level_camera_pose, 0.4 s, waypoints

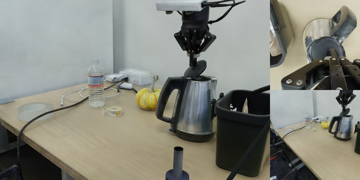R 168 154 796, 1 100 -1, -70 1 71, 0. Camera 384, 0 29 96, 100 0 0
R542539449501600499430501571000

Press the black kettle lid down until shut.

R546544450501600500430501571000
